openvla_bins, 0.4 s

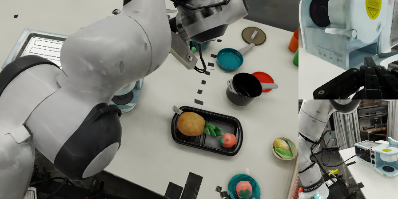R -27 -174 815, -74 20 64, -64 -47 -60, 0. Camera 874, 0 -48 -88

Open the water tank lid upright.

129 125 130 129 129 128 1
